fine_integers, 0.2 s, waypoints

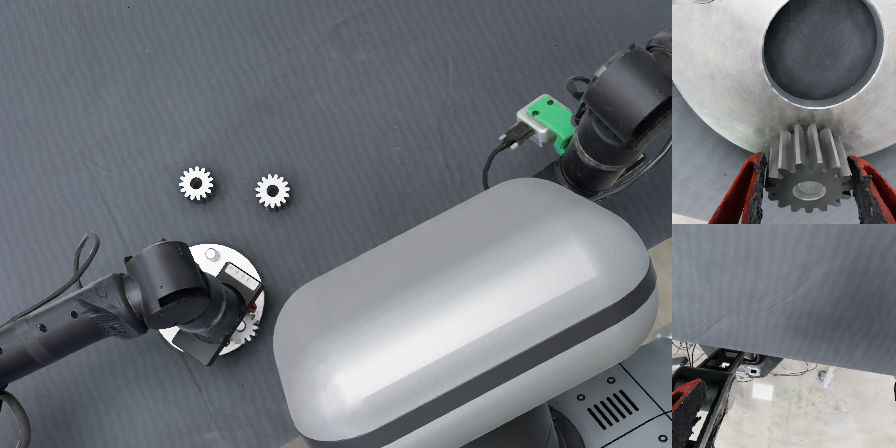R 180 -239 149, -15 6 -99, 11 -99 -7, 92. L 237 149 31, -18 -10 -98, 47 -88 0, 42. Camera 154 63 1029, 13 -7 -99, -47 -88 0
18046,-23910,14853,-30619,-1819,2268,9240,23717,14876,3128,29816,7428,-3052,4190

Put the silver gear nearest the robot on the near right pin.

18046,-23910,14853,-30619,-1819,2268,9240,23735,14767,2872,29859,7419,-3066,2334
